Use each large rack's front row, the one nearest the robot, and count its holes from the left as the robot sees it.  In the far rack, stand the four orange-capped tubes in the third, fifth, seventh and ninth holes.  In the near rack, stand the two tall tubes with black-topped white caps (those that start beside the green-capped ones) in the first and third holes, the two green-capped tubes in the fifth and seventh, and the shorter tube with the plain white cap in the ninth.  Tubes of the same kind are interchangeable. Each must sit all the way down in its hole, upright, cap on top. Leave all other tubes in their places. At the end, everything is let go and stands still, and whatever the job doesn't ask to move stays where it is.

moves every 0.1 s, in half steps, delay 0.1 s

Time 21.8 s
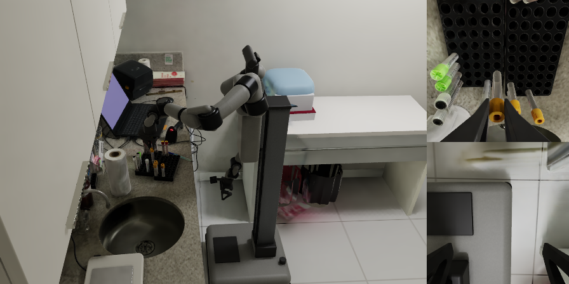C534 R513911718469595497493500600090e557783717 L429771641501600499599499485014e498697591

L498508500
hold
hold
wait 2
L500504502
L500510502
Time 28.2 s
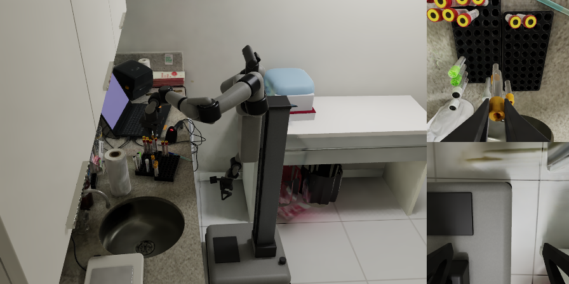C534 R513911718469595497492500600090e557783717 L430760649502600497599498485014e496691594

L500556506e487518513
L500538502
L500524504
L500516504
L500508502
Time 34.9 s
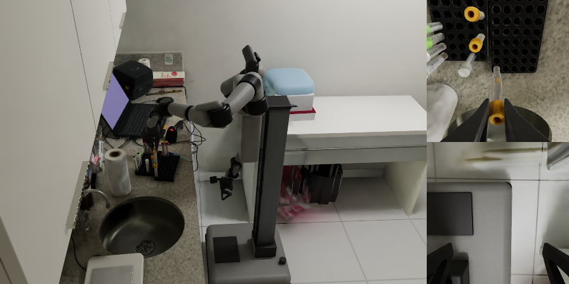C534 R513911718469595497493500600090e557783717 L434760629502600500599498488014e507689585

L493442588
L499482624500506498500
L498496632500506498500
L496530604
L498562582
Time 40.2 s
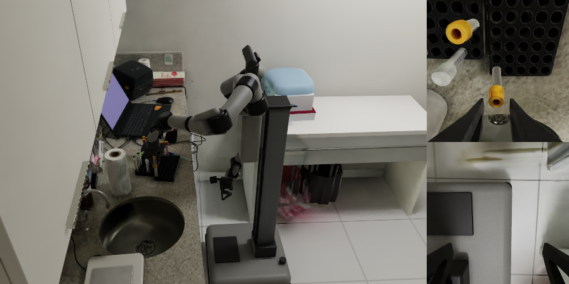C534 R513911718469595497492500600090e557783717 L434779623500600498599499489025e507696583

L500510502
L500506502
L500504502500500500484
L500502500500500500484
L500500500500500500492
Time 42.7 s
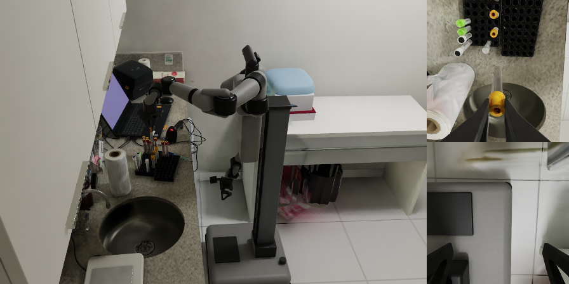C534 R513911718469595497492500600090e557783717 L432736634495600499599505490014e511678588

L511492621e453482559
L507494619e455482565
L503494617500504504500
L504536581502504506500
L506574547502504504500
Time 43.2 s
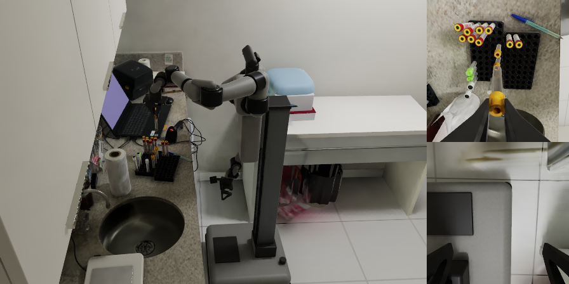C534 R513911718469595497492500600090e557783717 L433738662493600499599507488014e498678601

L509606515
L510614507502502498500
L505592508502504502500
L508578507502502502500
L506556506
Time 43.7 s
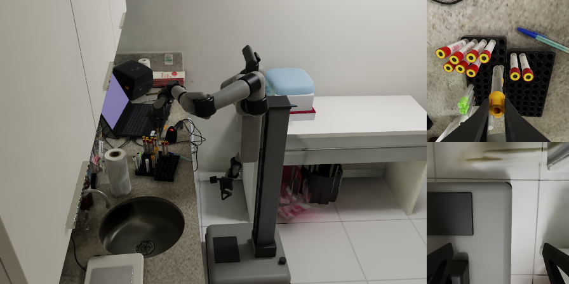C534 R513911718469595497493500600090e557783717 L433762665490600500599510487014e492690602

L506544504
L504528504
L502518504
L498506500
hold
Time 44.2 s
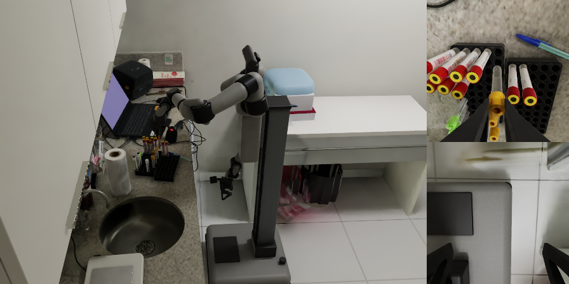C534 R513911718469595497493500600090e557783717 L434771666490600501599510486014e490696602

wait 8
L500504502
L500512502
L500522502
L502528500
L504528500
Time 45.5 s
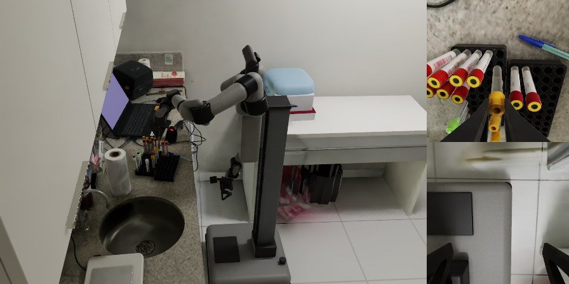C534 R513911718469595497493500600090e557783717 L434773666490599501598510486014e490698602

L502526500
L502526500
L502524500
L502520502
L502516502
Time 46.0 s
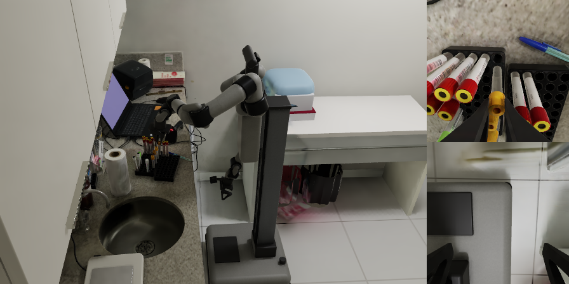C534 R513911718469595497493500600090e557783717 L434779666490599501599510487014e489701602

L502508502500502500514
L502504500500502500508
L502492502
L504482502
L506458502
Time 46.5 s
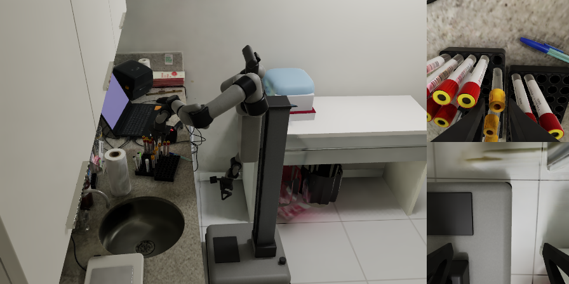C534 R513911718469595497493500600090e557783717 L434780666489599500599510487023e489701603

L504434502
L495406492
L488390479
L458426449498500496514
L435470423496500494514
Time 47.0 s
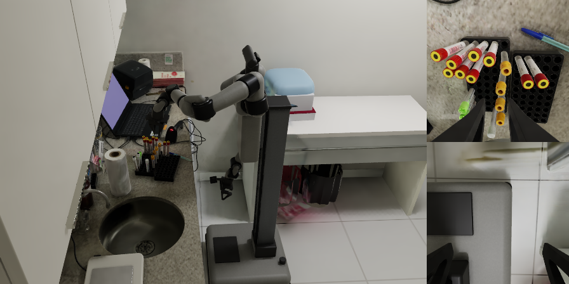C534 R513911718469595497493500600090e557783717 L432764665489599501598511486023e491692602

L423500400495496492508
L427504402495498490500
L439516425495500490500
L454532442495498492500
L482546479497502490500
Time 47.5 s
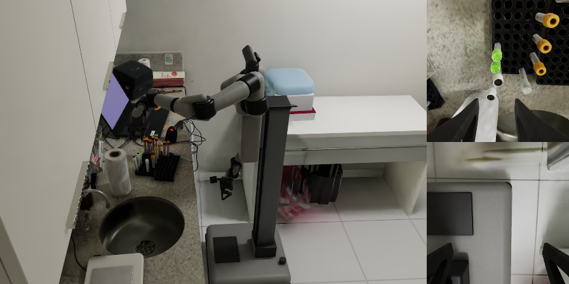C534 R513911718469595497493500600090e557783717 L413760643493600496599506487035e492691601

L498550496497502488500
L504536504499502492500
L506524504
L504512502
L504506500
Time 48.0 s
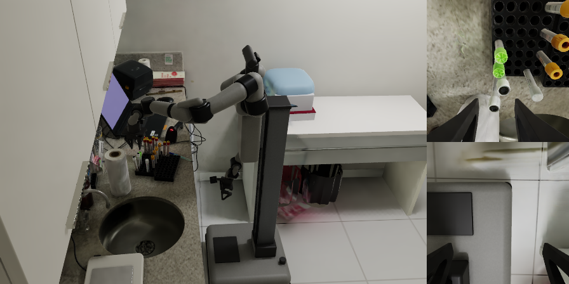C534 R513911718469595497493500600090e557783717 L410769640499600494599501487035e489696603

L504504500
L504504502
L504504502
L504504502
L504502500
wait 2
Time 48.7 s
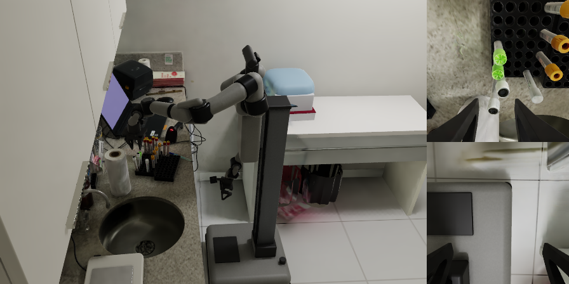C534 R513911718469595497493500600090e557783717 L410770640499600494599500487035e489696603

hold
L500510500498500500506
L500522500498500500506
L502528500
L500526498
L496520498
L496516498
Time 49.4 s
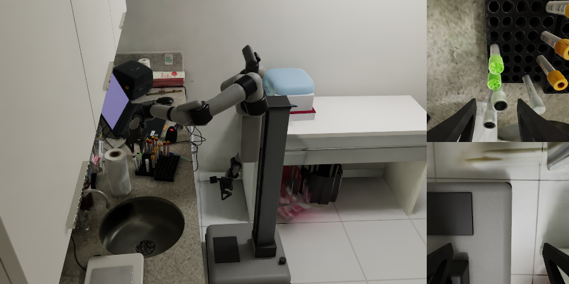C534 R513911718469595497493500600090e557783717 L411775640500600493599499486040e488699604

L496510500
L496506500
L496502500500500502469
L496498502500500502469
L496498502500500502482
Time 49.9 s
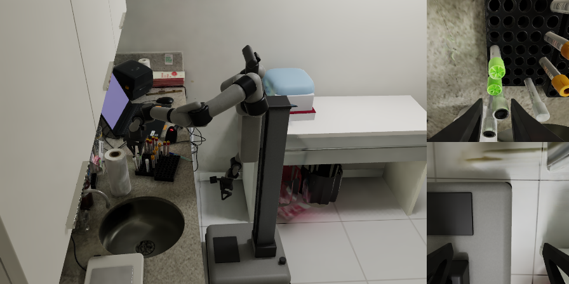C534 R513911718469595497493500600090e557783717 L411777640500600493599499486021e488700604

L498498502500500502495
L498498502500500502495
L498498502500500500495
L498490502500500500505
L498484502
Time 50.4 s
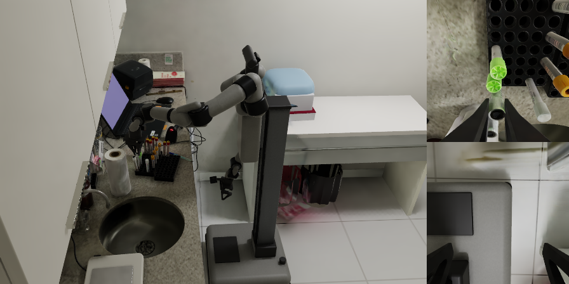C534 R513911718469595497493500600090e557783717 L411777640499600493599500486015e488700604

L500472502
L500462502
L500446502
L502436504
L502430502
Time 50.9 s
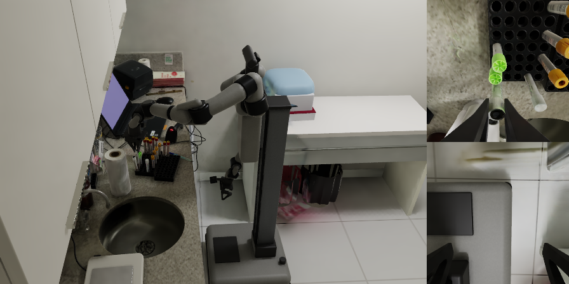C534 R513911718469595497493500600090e557783717 L411772640499600492599500485015e488697604

L500426498
L500406496
L502388496
L527400488502500504500e539430485
L558428476e557432464
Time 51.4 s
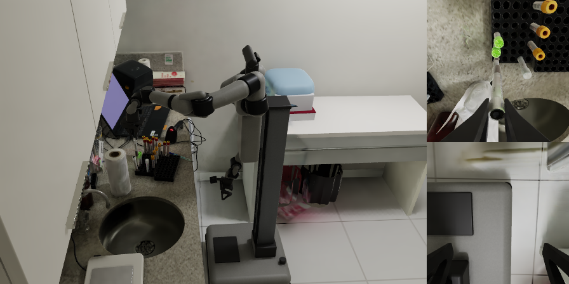C534 R513911718469595497493500600090e557783717 L411752641499600493599500486015e492688603

L581466456
L590482445502494502500
L598490443502494502500
L596484445502496504500
L594488449
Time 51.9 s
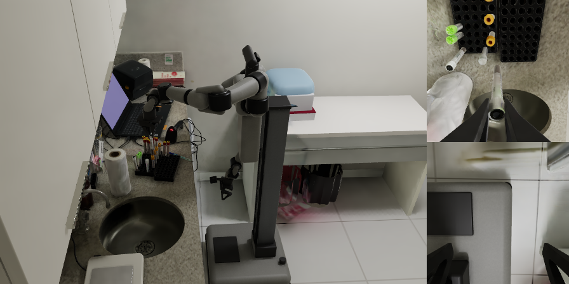C534 R513911718469595497493500600090e557783717 L433747632499600494599500485015e509677591

L594498449502496504500
L577532460502496502500
L559560468502496502500
L531572484
L514576495502498500500
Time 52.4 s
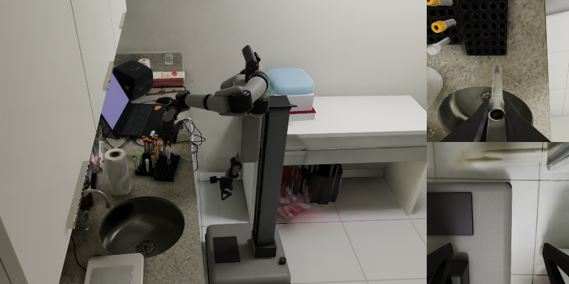C534 R513911718469595497492500600090e557783717 L452756623497600495599503486015e526675583

L502558498
L502544500
L500528498
L498518496
L498508498
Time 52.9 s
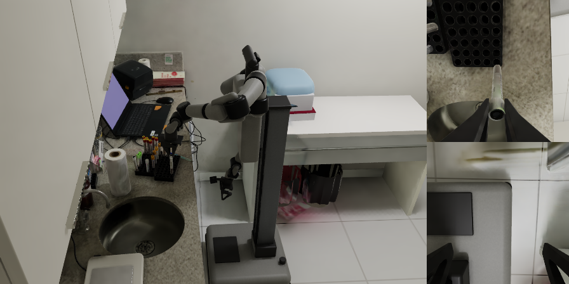C534 R513911718469595497492500600090e557783717 L453768623496600496599503486015e523679582

L498502496
L498500496
L498498496
L498498496
L498498496
L498498496
hold
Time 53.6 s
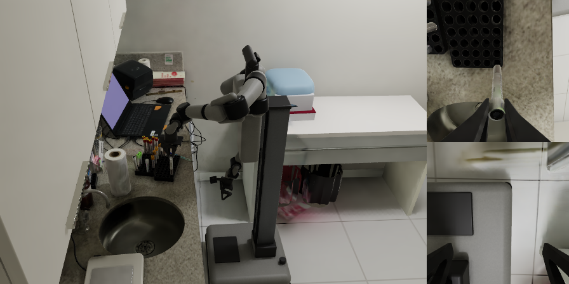C534 R513911718469595497492500600090e557783717 L453769623496600496599503487015e522680582

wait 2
L498504502
L498510504
L500518506
L502522504
L500524502
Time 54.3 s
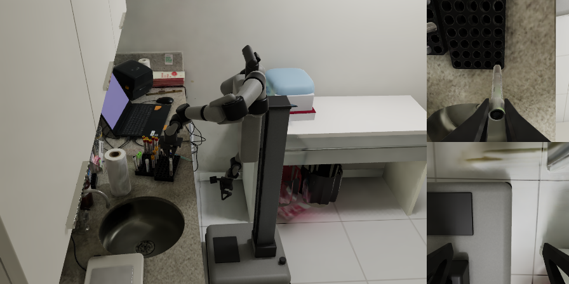C534 R513911718469595497492500600090e557783717 L453771623496600496599504487015e521681582

L498524504
L498520504
L500516504
L500506502502500500514
L500500502502500500512
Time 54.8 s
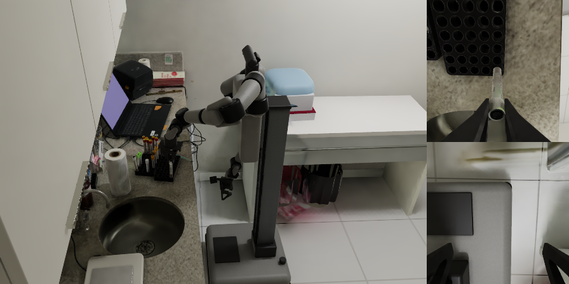C534 R513911718469595497492500600090e557783717 L452776623496600496599503487016e518683582

L502488502500500500508
L502480504
L498458504
L496438504
L455442515
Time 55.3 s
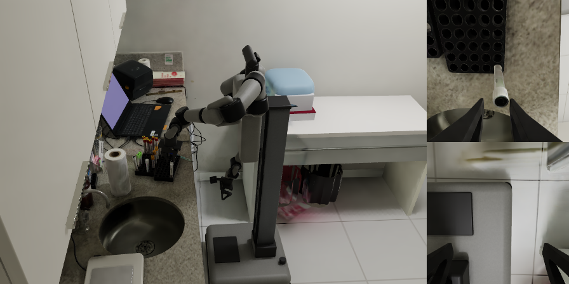C534 R513911718469595497492500600090e557783717 L452775623496600495599503487025e519683582

L418462524
L401486531504504498510
L407502539509506493510
L407508533507504490505
L403504533507504492500
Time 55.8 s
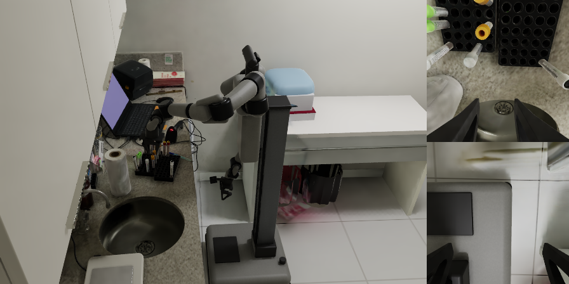C534 R513911718469595497492500600090e557783717 L429766626496600498599504489034e507685588

L417504536508506495500
L429504533508506495500e445542538
L456514525507506492500
L474524520507504492500
L493526514505504492500
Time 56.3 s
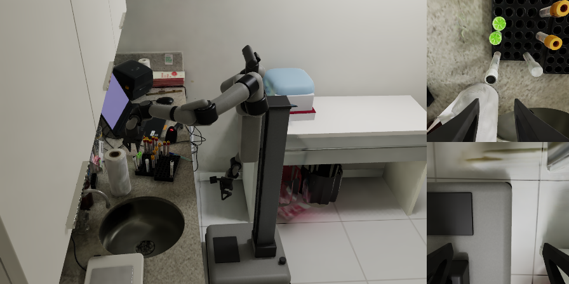C534 R513911718469595497492500600090e557783717 L410766630498600503599502488034e494694597

L501520508502502496500
L503504508
L501498508
L502498506
L502498506
L503498508
L503498508
L502496506
L502498506
L502498504
hold
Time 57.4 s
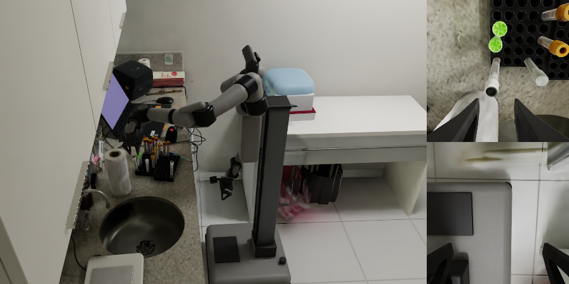C534 R513911718469595497492500600090e557783717 L409770631501600504599500487034e492697598

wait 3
L498508502
L498518506502502498500
L498526506
L498526498
L496520496
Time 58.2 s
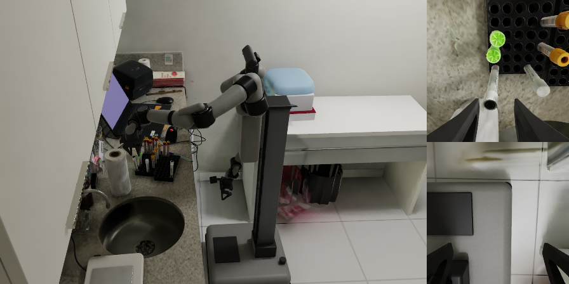C534 R513911718469595497492500600090e557783717 L410774633502600505599498485034e491699599

L496518496
L496514496
L496508496
L496504496500498502475
L496500496500498502475
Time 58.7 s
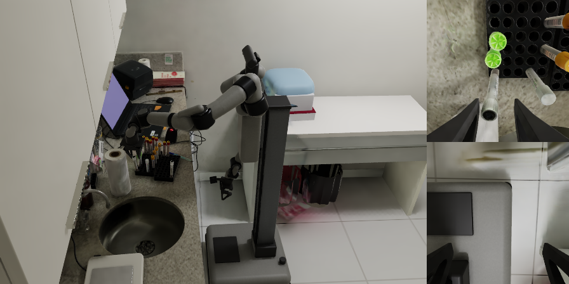C534 R513911718469595497492500600090e557783717 L410777633502600506599499485028e490701599

L498500496500498502488
L498500496
hold
hold
L498494498498500500505
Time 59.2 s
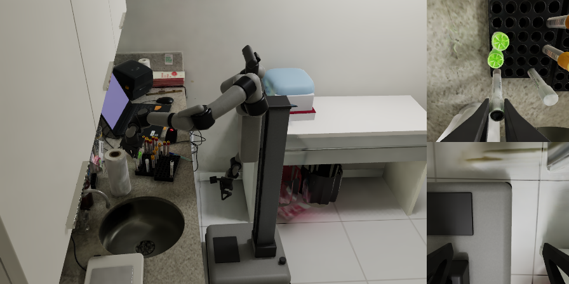C534 R513911718469595497492500600090e557783717 L409777633501600506599500486014e490701599

L498486498
L500474494
L498462494
L498446496
L498438494
L498428494
L498422496
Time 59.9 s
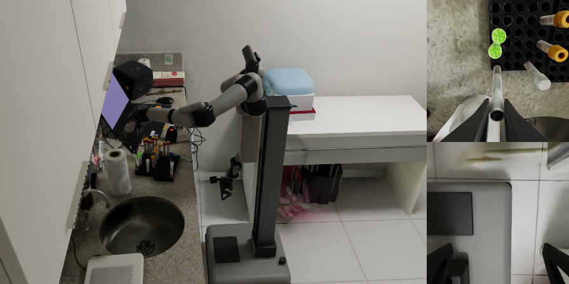C534 R513911718469595497492500600090e557783717 L410771633501600505599499485014e491697599

L522408496
L546398496
L579424488498498498500
L602460482
L614488483
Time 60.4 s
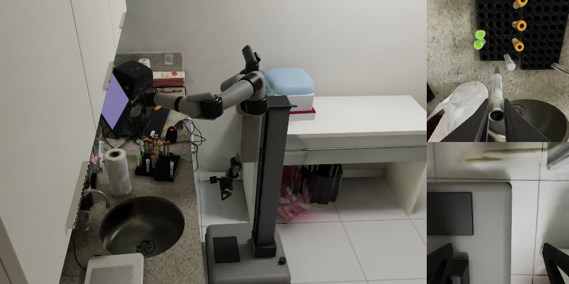C534 R513911718469595497492500600090e557783717 L421751633502600505599499485014e501685593

L610492480498496500500
L600504483
L593522487498498502500
L569550489
L541560491498498498500
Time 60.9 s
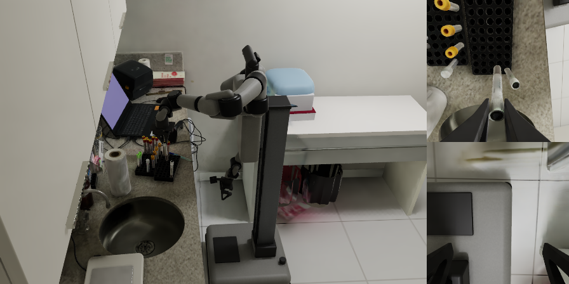C534 R513911718469595497492500600090e557783717 L448757631504600504599496485015e517679584

L514550495
L508546499
L502532500
L500520502
L496506500
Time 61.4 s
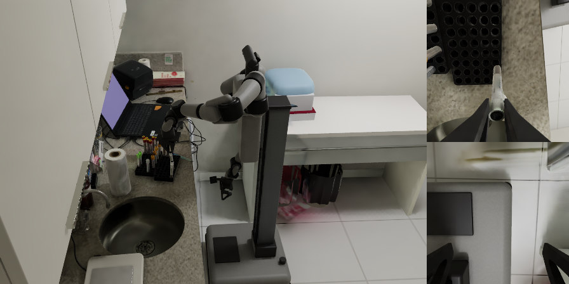C534 R513911718469595497492500600090e557783717 L452768630505600503599495486015e517682582

hold
L496498498
L496498498
L496498498
L496498498
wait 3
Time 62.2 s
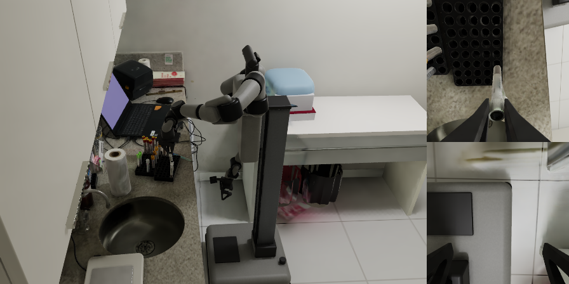C534 R513911718469595497492500600090e557783717 L452769630505600503599496486015e517682582

hold
L500504502
L502510504
L500518504
L502524502
L502526500
L502524502
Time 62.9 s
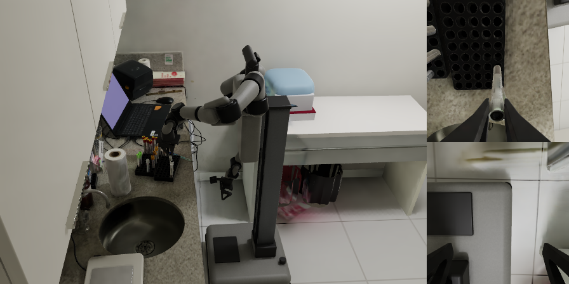C534 R513911718469595497492500600090e557783717 L452772631504600503599496486015e515684583

L500520502
L502516500
L502508500500500500514
L500502500500500500512
L498490500500500500508
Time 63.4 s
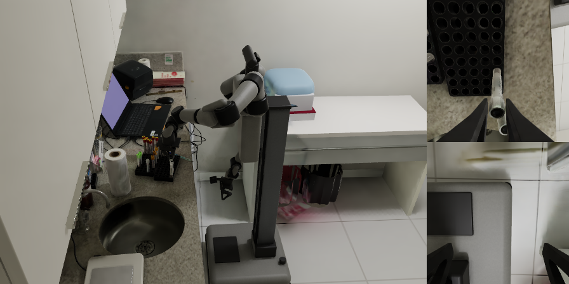C534 R513911718469595497492500600090e557783717 L452776631505600503599496486018e514686583

L498480498
L498456500
L498434502
L454444523
L421470542
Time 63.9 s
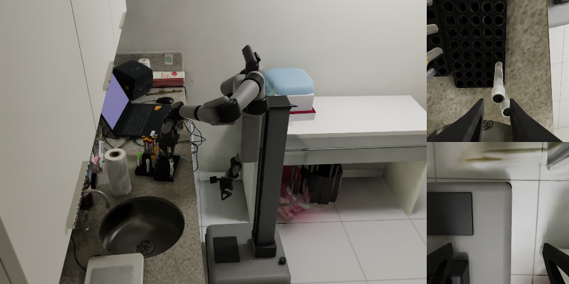C534 R513911718469595497492500600090e557783717 L451771630505600502599496487025e515684583

L403492557500502500506
L409504561496504498506
L405506557494502500500
L403500561496502502500
L422510554496504502500
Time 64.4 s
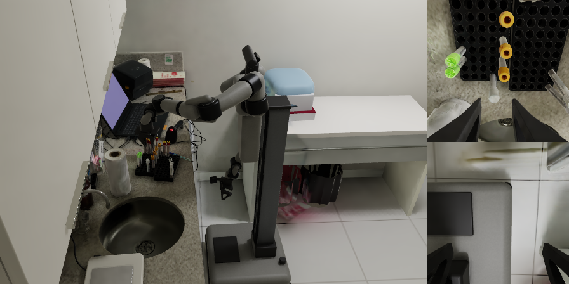C534 R513911718469595497492500600090e557783717 L423766641501600499599499488030e496690596

L438522547496504500500
L467536534496504498500
L488544521496504500500
L499532510
L500522502
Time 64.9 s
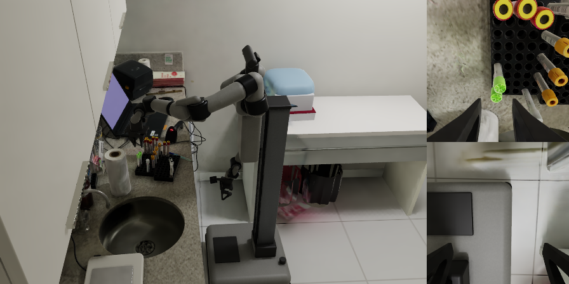C534 R513911718469595497492500600090e557783717 L412773649499600495599500487030e486696608

L500508500
hold
hold
hold
L502512500502502498500
L502522498504502498500
